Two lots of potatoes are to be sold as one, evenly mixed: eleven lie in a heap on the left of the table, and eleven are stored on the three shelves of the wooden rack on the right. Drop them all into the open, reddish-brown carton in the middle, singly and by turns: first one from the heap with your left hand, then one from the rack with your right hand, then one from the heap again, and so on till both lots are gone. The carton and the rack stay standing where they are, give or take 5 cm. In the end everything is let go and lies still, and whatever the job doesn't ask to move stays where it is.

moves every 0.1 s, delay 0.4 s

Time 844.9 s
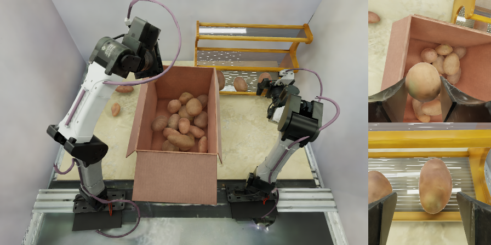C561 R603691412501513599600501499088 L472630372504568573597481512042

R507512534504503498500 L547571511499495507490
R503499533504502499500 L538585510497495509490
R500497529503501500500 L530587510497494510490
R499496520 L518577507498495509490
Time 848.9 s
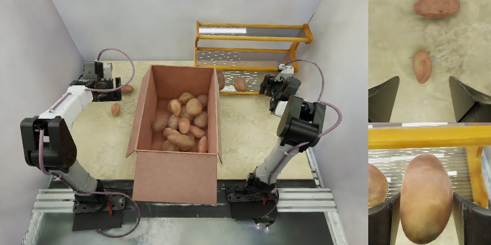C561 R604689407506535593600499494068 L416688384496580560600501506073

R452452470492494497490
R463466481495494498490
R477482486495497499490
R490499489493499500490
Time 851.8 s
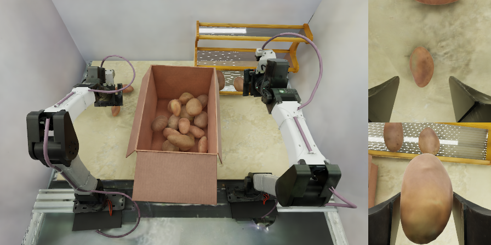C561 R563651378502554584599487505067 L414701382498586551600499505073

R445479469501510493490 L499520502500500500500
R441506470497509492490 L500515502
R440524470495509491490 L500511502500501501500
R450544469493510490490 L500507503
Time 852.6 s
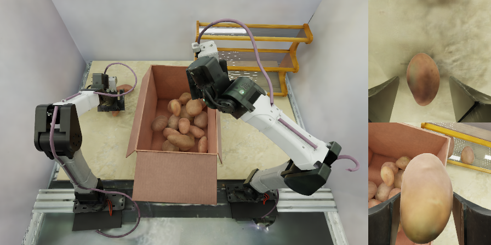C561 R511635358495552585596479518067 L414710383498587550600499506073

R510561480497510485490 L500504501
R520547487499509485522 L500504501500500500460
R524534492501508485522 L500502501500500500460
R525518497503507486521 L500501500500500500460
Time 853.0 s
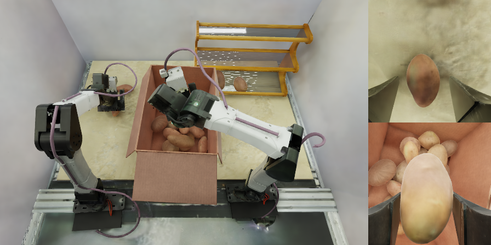C561 R496652349497561579595478520067 L414711383498587550600499505073

R526515499503505485500 L500501500500500500460
R526508503503502484500 L500502497498500500460
R526501507503500482500 L500503495497500500460
R524482519505498485500 L500490495
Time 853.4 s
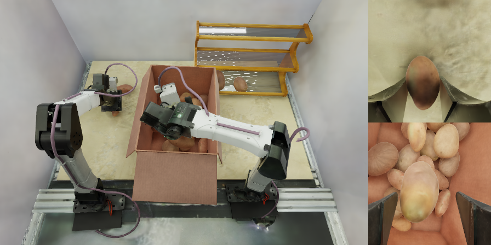C561 R494663344502564577595475518088 L414711384498587550600499505042

R522462530508496490500 L500478495498499500490
R530444543510497498500 L502459491
R541436550512498504500 L505441488
R560441548511498509500 L511417485502500500490
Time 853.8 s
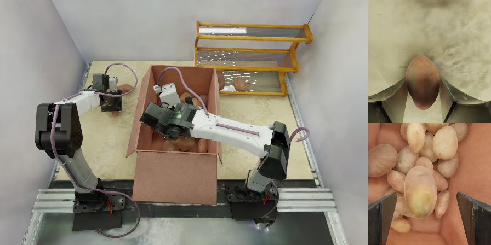C561 R494662345502563578594472520088 L414711384498587550600499505042

R570448544510497513500 L517399486506500499490
R578466541509497514500 L526392481507500499490
R579486539508496512500 L531396474505501498490
R578503541509497510500 L532405466503500498490
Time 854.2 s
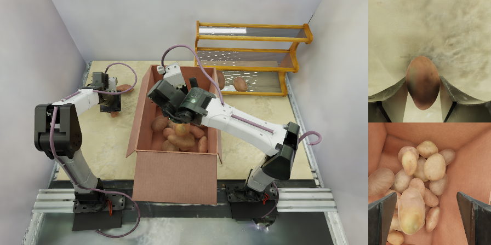C561 R498646358496555583595477519088 L414708380498589545600500505042

R577511544510497509500 L530411461502499498490
R573528546511498507500 L530414458502498498490
R569539546512499505500 L530413457503498498490
R555559543510498503500 L533421460503497499490
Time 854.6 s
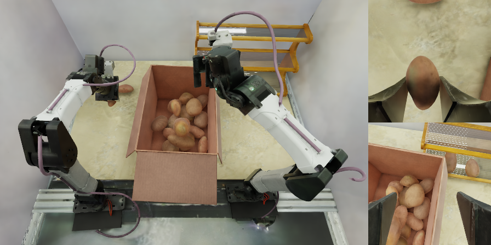C561 R529627375490537592599497512088 L422676378500585553600499501042

R545569541509496501500 L535431463502496500490
R536578540508496500500 L542438464504496501490
R534586539507496499500 L547444466505496502490
R533595534503498499500 L557460467505498502490
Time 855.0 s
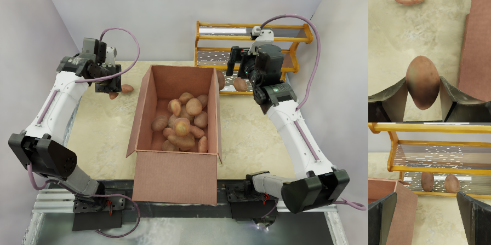C561 R555634389494525597600503505088 L433653371502583556600498499042

R533598530501499500500 L563469467506499502490
R528592523498499500500 L556485469504500502490
R524585517496500500500 L548494473503499502490
R516564508496500500500 L527500481502497502490
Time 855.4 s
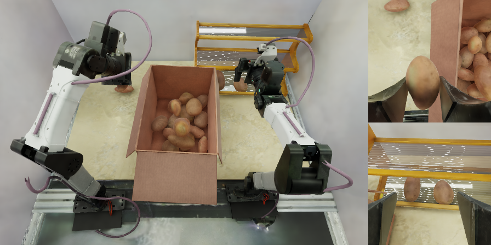C561 R566659402492520598600504508088 L451634364505578563600498495042

R512548502496500500500 L514500487502496502490
R508530496496501500500 L503495493502495501490
R508521493496501500500 L497493495503495500490
R508518491495502501500 L496492496502496500490
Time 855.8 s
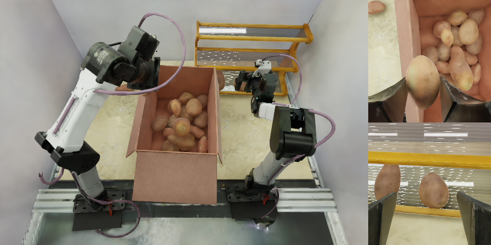C561 R573682411491522597600504508088 L470633357507577563599500488042

R508520490495502501500 L495491496502497499490
R508521489494502501500 L496491495502498499490
R508522489493502501500 L496491495503498499490
R506524489493502501500 L497491496503498499490
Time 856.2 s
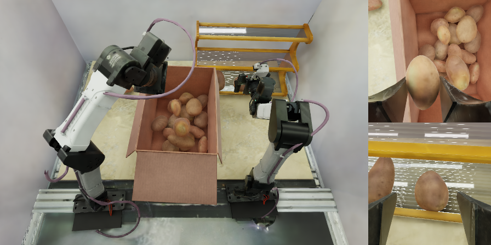C561 R573686413489520597599503510088 L473634356505577563599502490042

R503523489493502501500 L497491496502498499490
R500520491494501501500 L497492497
R500511495496501501500 L497493498
R500504498 L498499499
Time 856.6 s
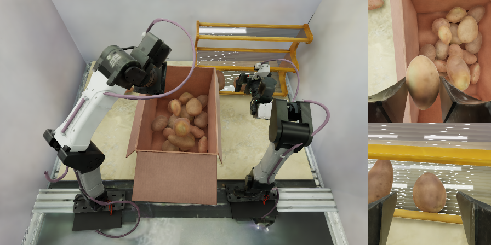C561 R575686413491520598600503509088 L473634355504577564600503491042

hold
hold
hold
hold
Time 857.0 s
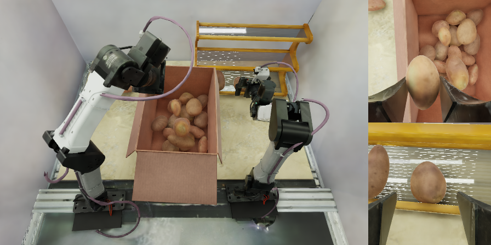C561 R575691411491524597600504509088 L472632354504576565600502492042

hold
hold
hold
hold
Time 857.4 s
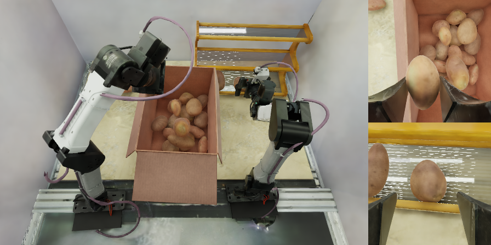C561 R575692411491525596600504508088 L472632354504576565600502493042

hold
hold
hold
R500500507503499499500 L505501506503498499490
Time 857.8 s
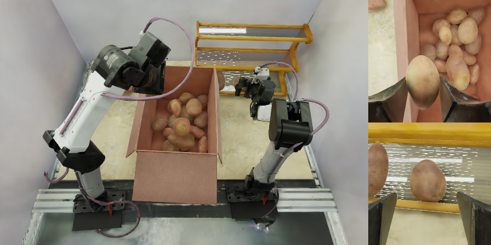C561 R575692411491525596600504508088 L472633354503576564600502493042

R501502513506498499500 L510504513505495499490
R500523517503498499500 L523520521506493501490
R500542520499498500500 L536533527506492503490
R498533527 L544557533503492506490
R498513534504498499500 L547575539501491509490
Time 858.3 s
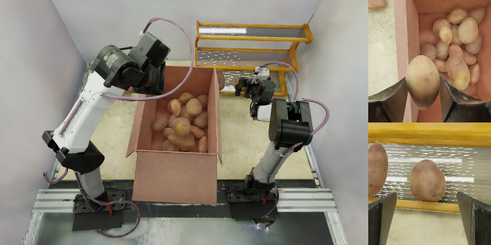C561 R575692411491525596600504508088 L472633354503576565600502493042

R496506531503498500500 L534590539499491512490
R493504527 L522592537499490512490
R492502519 L509580530499491511490
R491501513 L502566527500492509490
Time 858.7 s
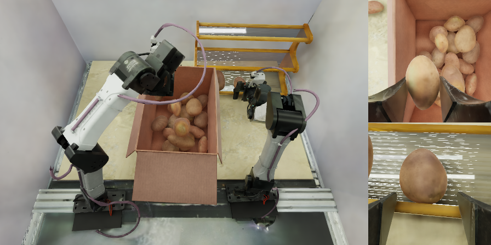C561 R576704416491527596600504508088 L481644360496574567600507498042

R492500508 L498548522501493506522
R493499508 L495538516500495506522
R493499508 L493525513500495504521
R493499508 L492519510500495504500
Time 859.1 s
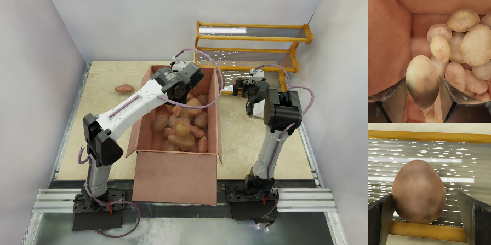C561 R576706421491526596600503508088 L486669367483576562598520503042

R493499506501499500460 L492512507500494504500
R495498504501499500460 L493506504501493503500
R498498502501500500460 L497485506505491498500
R499498501501500500460 L502465508508489493500
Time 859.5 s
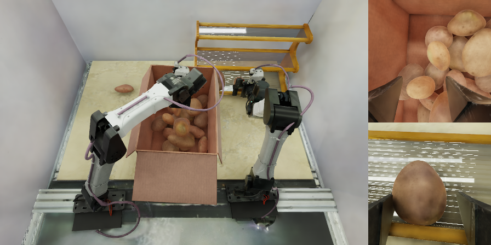C561 R576706422490526596600504509088 L486674370480575563598521506063

R499493503503500500460 L501441514512487484500
R500488505505499499460 L498430516514486479500
R500477507509500499490 L481435516510484476500
R500466509513500498490 L466437518508482473500
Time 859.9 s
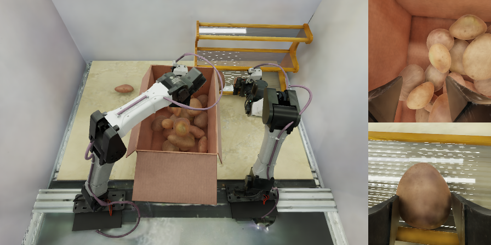C561 R575706423490526596599504509069 L486669371480573565598516512063

R501460509514500498490 L443452523502476471500
R501455508515500498490 L429463524497474468500
R502457508514500498490 L425487526491471468505
R502458507513500498490 L428509528486471468505
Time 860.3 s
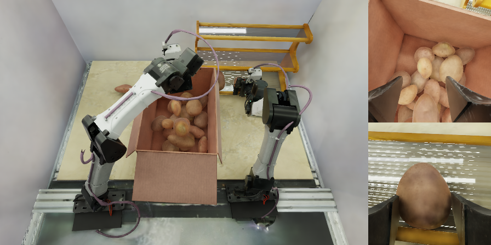C561 R575706423490526596599504509069 L488650375488566574597493522063

R502459507513500498490 L437533529482471468500
R502459507513500498490 L445549530479472468500
R502459507513500498490 L455565532477474469500
R502459507513500498490 L461580535475475469500
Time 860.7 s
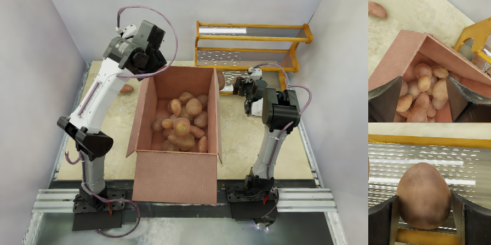C561 R574705423490524597599504510069 L460638386484570570577464553067

R502466505510499498490 L465586535476476469500
R501476502506499499490 L465584533478476469500
R498497487494498500490 L465582528481476471500
R496518473483497500490 L464584527482477473500
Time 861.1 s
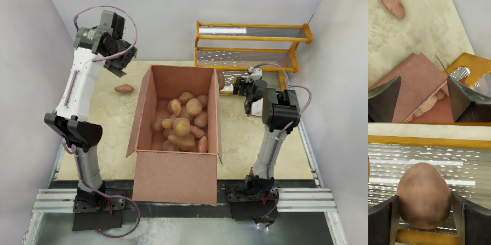C561 R574704424490522597599503510069 L439650396487583554545456578067

R493520445472495500490 L471580522484480477500
R490519422464494500490 L478573519486484480500
R489508409461492500490 L489557513489489485500
R490498408462491499490 L495542508492493489500
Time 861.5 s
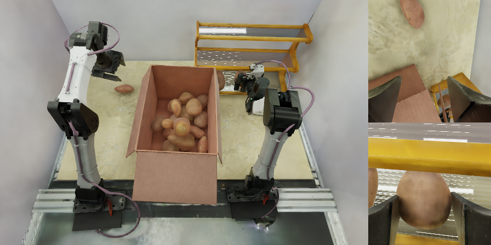C561 R574697424490519598599502510069 L424672404496593536512464593067

R487484418466490497490 L502525505496496492500
R485478425468490495490 L503513505498498493500
R483463441474490493490 L502510503498499494500
R481445455481490492490 L502511500497499495500
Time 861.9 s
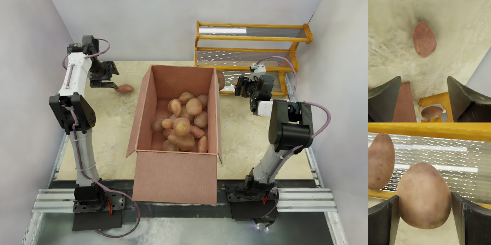C561 R570688405485540590599504515069 L416690408504597525494475597067

R475435466488490491490 L502512500497499496500
R473433473492490490490 L502512500497499496500
R475448481493491491490 L501512500497499496500
R477462488493493491490 L500511500497499497500
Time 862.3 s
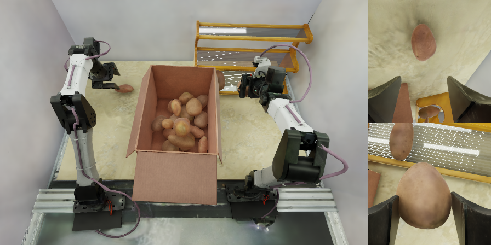C561 R567669391482554582598501521069 L417690409505596527493474596067

R483480490493495493490 L499506500
R488492492493496494490
R496509495492498495490 L499495498
R501518498491499496490 L500496497
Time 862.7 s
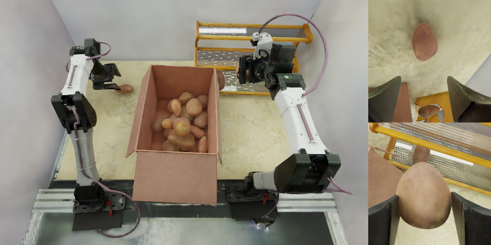C561 R558643388477550584595494530069 L417693409508597525492476597067

R502521500491500496490 L500497497
R502520502492499497490 L500497497
R502518503493499497490 L500497498
R501517503494499497490 L500497499
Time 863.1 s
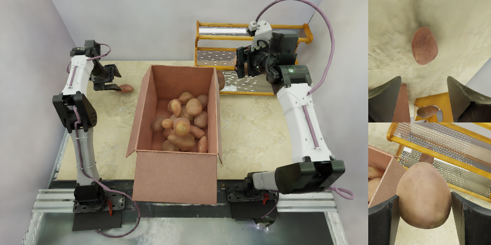C561 R554633385476549584594490533069 L417694410509597524491477597067

R501515503494499498490 L500497499
R501510501496499498490 L500497500
R500504500 L500497500
L500497500
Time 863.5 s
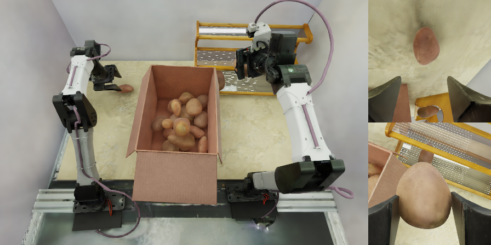C561 R554635385477552582594490533069 L417694409509597523490477597067

R500497500 L500497500
R500497500 L500497500
R500498500 L500497500
L500497500
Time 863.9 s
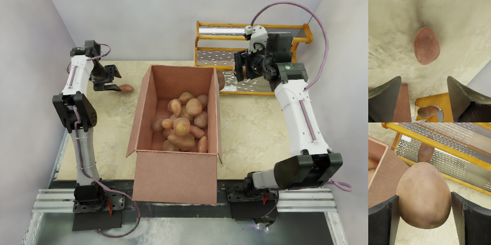C561 R554639385477556579593489535069 L417694409509597523490478597067

L500497500
L500497500
L500497500
L499497500
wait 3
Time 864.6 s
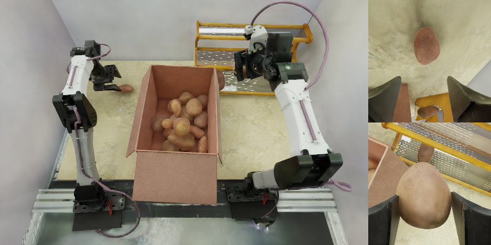C561 R554638385477556580593489535069 L417694409509597523490477597067

hold
hold
R500499498499504499490 L499506502500499498507
R499499496498507496490 L499512505499498496507
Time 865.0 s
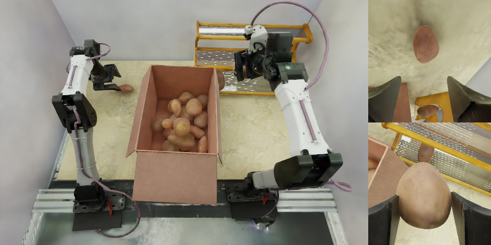C561 R554638385477556580593489535069 L417693409509597524491477597067

R483492495499507494490 L496528512499496496505
R466486494499506492490 L494544520498495495500
R443486494500503491490 L501555520497496495500
R430493496499501490490 L510564517495498496500
R426515497496501489490 L515556508494499496500
R427532497494502487490 L515542506496500497500
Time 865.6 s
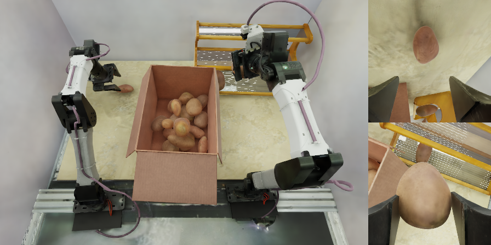C561 R551636385481556581593484532069 L417694410510596524488477597074

R436552498492504487490 L515531504497501498500
R443562498492505487490 L514529502497502498500
R459572499492505487490 L513529501497502498500
R471578500492506488490 L510529500496501498500
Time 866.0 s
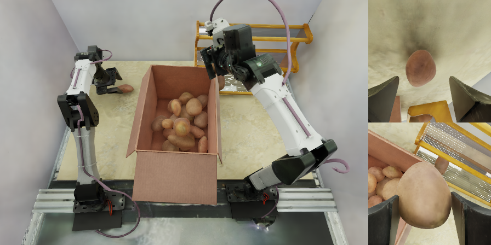C561 R524631382478554581588476540069 L415704414511597522484479597074

R486578499492506489490 L509529499496501498500
R495575499492506489490 L509528499496501498500
R501558498494506492521 L509526499496501498460
R504543498496505493521 L507520498497501498460
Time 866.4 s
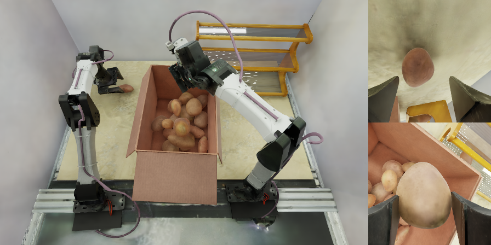C561 R503647379482563575583469546069 L417705415511597524484478596074

R505527498498504495520 L504509499498501499460
R507523497497504494500 L502504500500501500460
R510518496496503493500 L502505497498501499460
R511513496497502493500 L503505493496501499460
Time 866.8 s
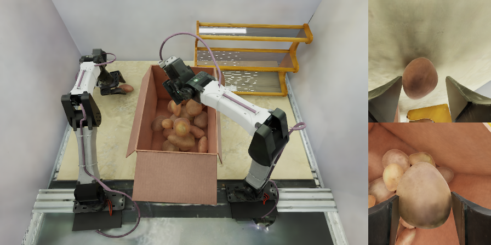C561 R499666379488570571581466547086 L419711414512597520484482597049

R511492500500500497500 L502495501500501499490
R511472506503499501500 L502484509505501500490
R518447512508498509500 L501458505509502501490
R525427516512498516500 L501433502513503503490
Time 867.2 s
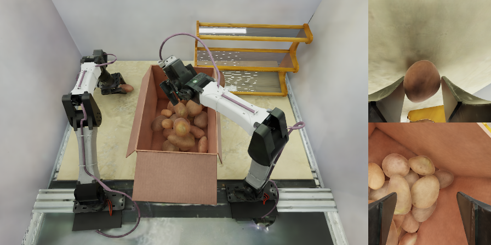C561 R499665380488568573582466546088 L419711414512597520484482597049

R546426517512499522500 L502408493517505506490
R557431518513500526500 L504385487520508508490
R567450518512500527493 L505369484524510511490
R572472517510500527493 L505367485527512513490
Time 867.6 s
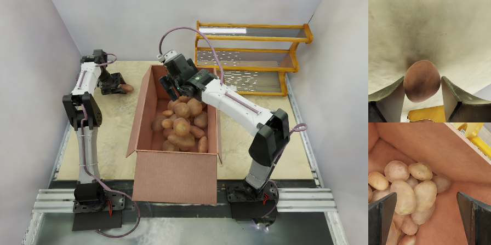C561 R500654383482562577584469545088 L419711414512597520484482597049

R575496520510501524492 L509378479525512515490
R577508524511502524500 L511388476524512517490
R570529524512503522500 L517392475525512518490
R562542524513503520500 L521388476529512519490
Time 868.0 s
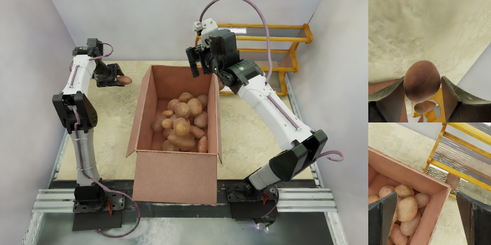C561 R524628390473538588593487534082 L422681411509593536493465593049

R543559522513502517500 L524384474532511520490
R530567521513502515500 L526381471534510521490
R520575522512503513500 L532389469534510522490
R518585524509505511500 L536399468533509523490
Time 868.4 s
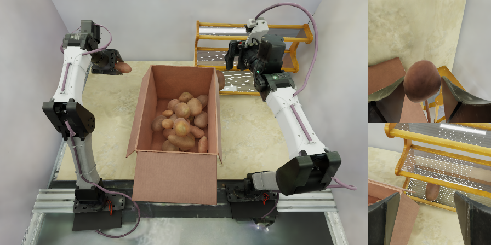C561 R553634398478523595597502522079 L430658406504587550511450586049

R512596525503507510500 L546422467529510523490
R509602526498508509500 L554436470527510523490
R498585526497507507500 L553463480521509521490
R490570525497506505500 L549487489514508520490
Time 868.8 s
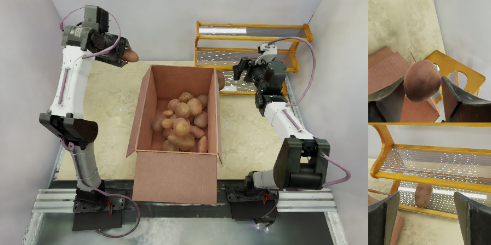C561 R560654403479512597597511520079 L444637399500574567530436571049

R483542517498504503500 L528496498510503516490
R482521515501502502500 L513499505508500512490
R491507510501503502500 L499492509508497507490
R499506505500503502500 L491481509510496504490
